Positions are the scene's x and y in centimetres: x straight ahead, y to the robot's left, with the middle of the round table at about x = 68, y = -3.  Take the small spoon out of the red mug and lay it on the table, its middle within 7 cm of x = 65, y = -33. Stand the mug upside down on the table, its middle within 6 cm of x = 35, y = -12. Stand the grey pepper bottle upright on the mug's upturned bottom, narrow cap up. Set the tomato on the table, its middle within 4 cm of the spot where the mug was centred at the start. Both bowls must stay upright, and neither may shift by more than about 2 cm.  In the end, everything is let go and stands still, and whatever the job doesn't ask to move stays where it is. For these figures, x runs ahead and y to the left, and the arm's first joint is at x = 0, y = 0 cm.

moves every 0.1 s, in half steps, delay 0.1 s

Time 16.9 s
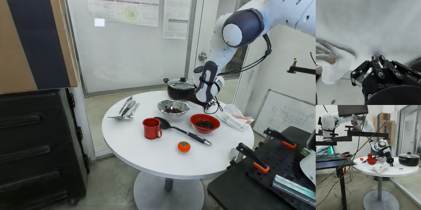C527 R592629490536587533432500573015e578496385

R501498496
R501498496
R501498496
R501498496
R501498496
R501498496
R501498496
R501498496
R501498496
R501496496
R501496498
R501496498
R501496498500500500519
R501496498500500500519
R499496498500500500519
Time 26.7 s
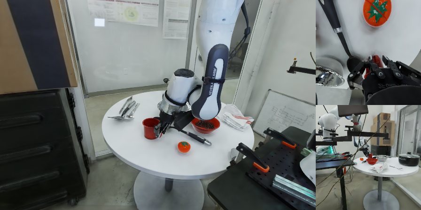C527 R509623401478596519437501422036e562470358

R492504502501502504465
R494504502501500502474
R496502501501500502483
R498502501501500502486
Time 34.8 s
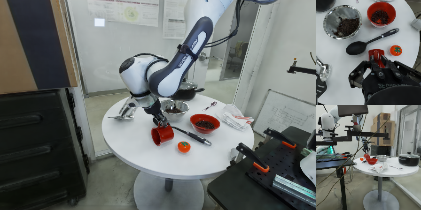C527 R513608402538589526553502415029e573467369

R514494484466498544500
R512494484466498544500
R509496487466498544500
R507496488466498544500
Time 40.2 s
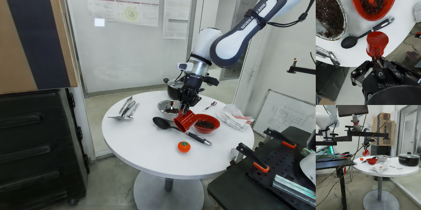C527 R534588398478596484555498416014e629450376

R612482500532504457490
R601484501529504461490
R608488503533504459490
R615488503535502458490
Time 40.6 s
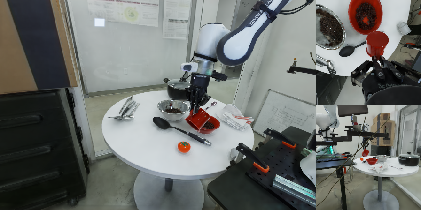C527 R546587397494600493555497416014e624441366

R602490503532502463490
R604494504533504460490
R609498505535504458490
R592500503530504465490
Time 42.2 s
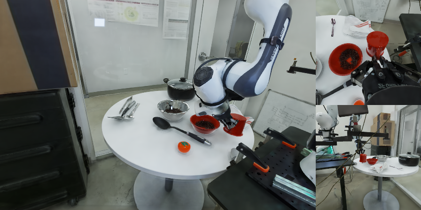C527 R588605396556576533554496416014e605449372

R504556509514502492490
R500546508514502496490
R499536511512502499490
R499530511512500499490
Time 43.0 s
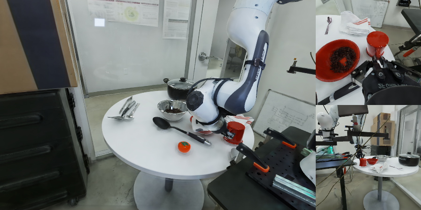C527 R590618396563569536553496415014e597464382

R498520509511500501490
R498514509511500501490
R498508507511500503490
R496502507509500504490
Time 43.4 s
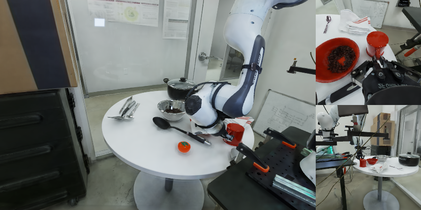C527 R590620396564568536553495415014e595467383

R496500507509500504490
R496500507509500504490
R498498507509500504490
R497498505507500504490
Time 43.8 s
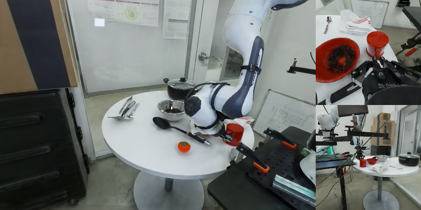C527 R590621397564567537553497415014e594467383

hold
hold
hold
R503498497
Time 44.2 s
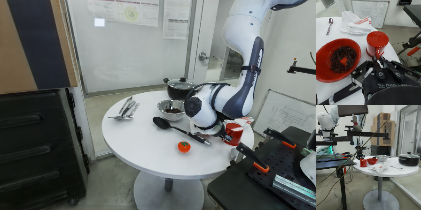C527 R589621398563567539553500415014e594467383

R503498497
R503498497
hold
hold
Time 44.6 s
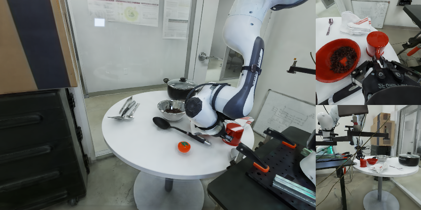C527 R589621397563567539553500415014e594467383

hold
hold
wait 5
R499498502500500500520
R498498501500500500520
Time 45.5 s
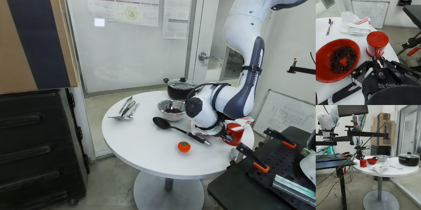C527 R589621397563567539553500415014e594467383

R498500501498500501520
R499500498498500501512
hold
hold
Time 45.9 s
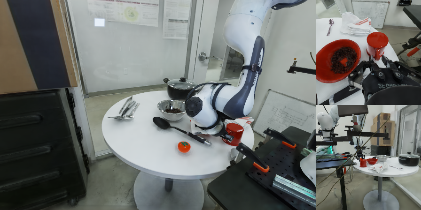C527 R589620398563567540553500415034e594467383

hold
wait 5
R490482494
R478462487
R457432476499498502500
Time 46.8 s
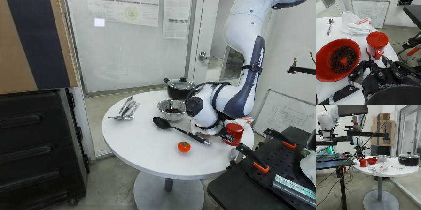C527 R589620397563567539553500415034e594466382

R438406467497496505500
R417394459494494510508
R407390458493490512508
R406416464488488518516
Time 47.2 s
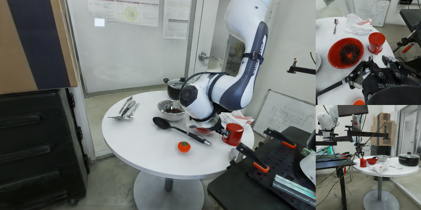C527 R578610393559571539555500416039e594458376

R410442470487488520510
R419466473485488520507
R421490475480488520510
R419504475478488520510
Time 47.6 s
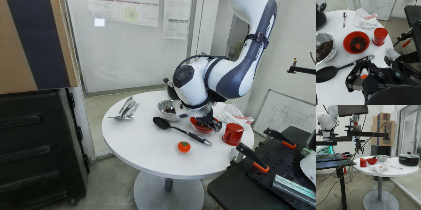C527 R563601388548579539561502421053e595449368

R415514474478488520508
R410522478478490520510
R408528478478490520510
R412534479478490518508
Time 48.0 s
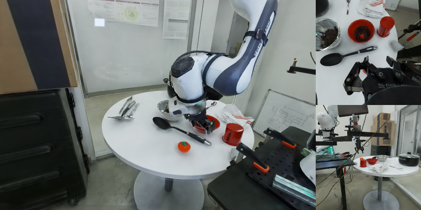C527 R551602385536587535567501426069e596448368

R432532485483494513500
R441534486484494510506
R445532487486496510506
R448532489486496510505
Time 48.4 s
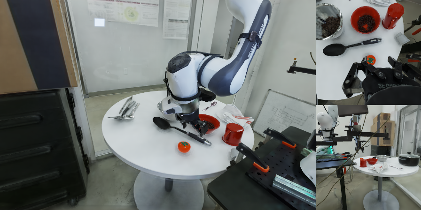C527 R543604383529591529570501429076e595451370

R450530492488496509500
R457526493490496509500
R466522496493496506500
R470522497495498505500
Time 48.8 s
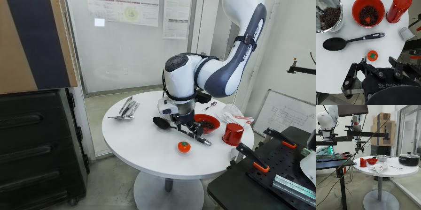C527 R538606381524594526572500430078e594453373

R470522497495498503500
R468522498493498506500
R466522496493496506500
R470520497495498505500
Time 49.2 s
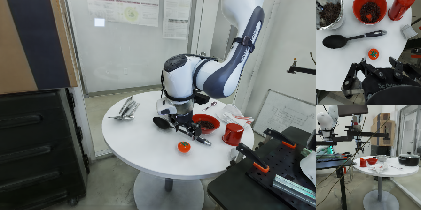C527 R536608381523594524573500431078e594455374

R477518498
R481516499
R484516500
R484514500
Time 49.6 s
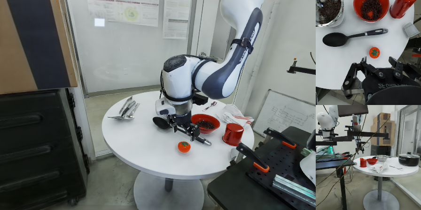C527 R534608380521595523573500432078e594456375

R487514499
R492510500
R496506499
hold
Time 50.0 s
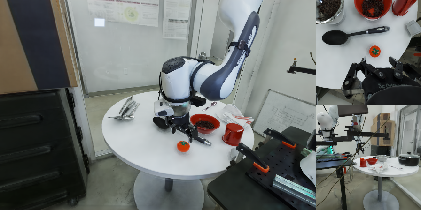C527 R532610380520595522573500432078e593458376

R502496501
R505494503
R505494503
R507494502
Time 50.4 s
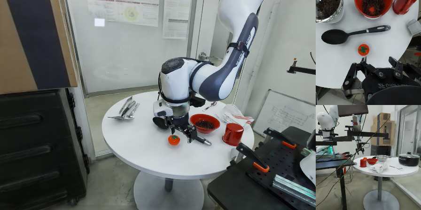C527 R532611380520596522573500432078e593459377

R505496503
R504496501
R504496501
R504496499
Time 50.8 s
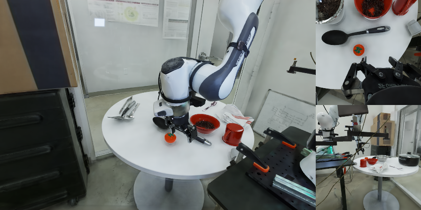C527 R532610380520595522573500432078e594458377

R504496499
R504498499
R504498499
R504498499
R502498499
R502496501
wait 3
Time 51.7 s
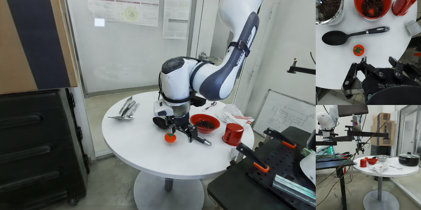C527 R532610381521595523573500432078e594458377

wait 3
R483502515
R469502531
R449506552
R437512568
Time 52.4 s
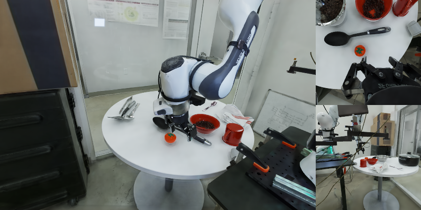C527 R531609383520595524573502432078e594458377

R439520561495498497500
R445548558493498496500
R450570554492498494500
R464568536492500494500
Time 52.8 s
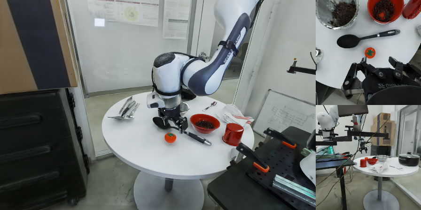C527 R524608393518595526573504432078e593461378

R479582524492500494500
R491590515493498496500
R499590513495498495500
R500586515
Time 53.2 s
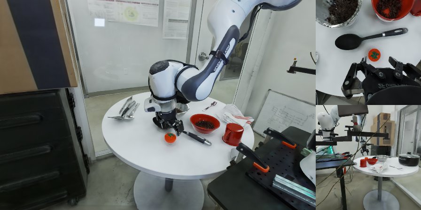C527 R523617398520595523572502431078e590468382

R495574512
R490562509
R485546506
R484534502
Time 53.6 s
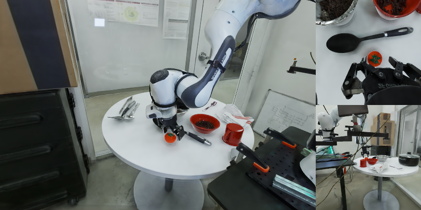C527 R524624399522595523572500431078e588474384

R484528500
R484524500
R485524500499496502460
R487526499499496502460
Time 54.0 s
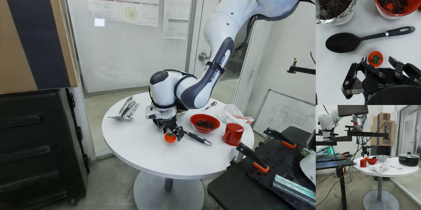C527 R524625399522595523572500431077e588475384

R489524499498496501460
R494518500498498501460
R496510499498498501460
R498512499498500501460
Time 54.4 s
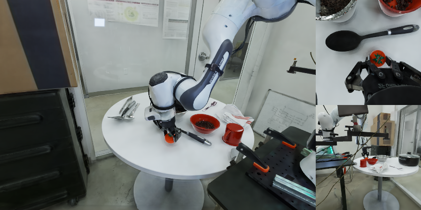C527 R523626400521595523573501432054e586476384

R499512498498500501460
R499512498498500501460
R499512498
R499512498
R499512498
R499512498
R494488500498496501490
R490464503498494501490
R459444519498486501490
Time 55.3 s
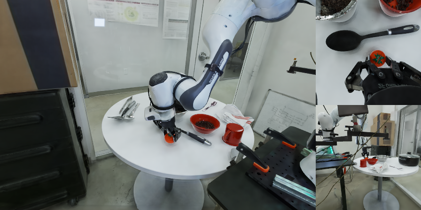C527 R522626400520595523574501432054e586476384

R430424534498478499490
R416432544498476499490
R415448547499478496490
R429470539500482494490
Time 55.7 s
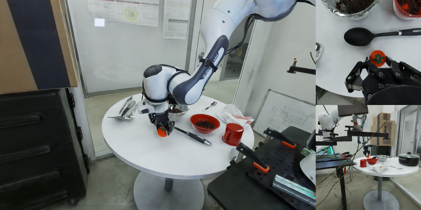C527 R511620405515596525581502441054e585476383

R440498530498484492490
R448520522496486493490
R459530519496490493490
R475526515496494493490
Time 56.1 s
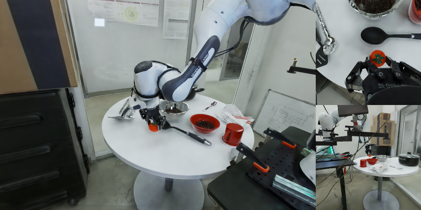C527 R501618410513595528586503449054e581479382

R484526510497496495490
R490522509497498495490
R494518508
R496516507499498496490
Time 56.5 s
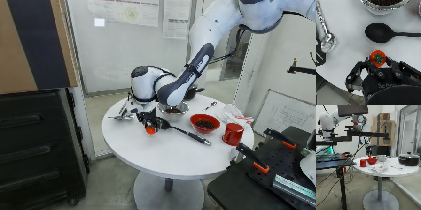C527 R498623412513595527588502452054e579485383

R495512505
R497512505
R497512505
R497510505499498498490
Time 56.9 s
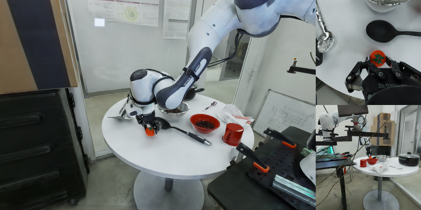C527 R497626412513595527588501453054e577487383

R499508504
R501508504
R502508501
R502508501
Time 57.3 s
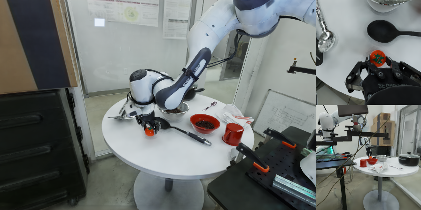C527 R497626412513595527588501453054e577488383

R502508501
R504508501
R504508501
R504508499
R504504499
R504500499
R504500499499500498527
R504500499499500498527
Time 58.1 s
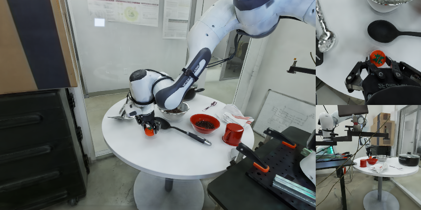C527 R497627412513595527588501453054e577488383

R504500499499500498527
R502498501499500498521
R501494502499500498512
R499492502
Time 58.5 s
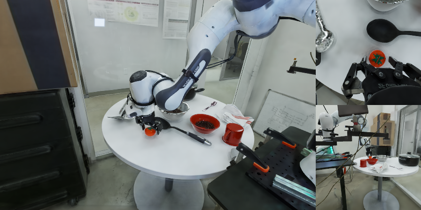C527 R497628412514595527589500453080e577489383

R500492500
R502494499
R503494497
R503494497
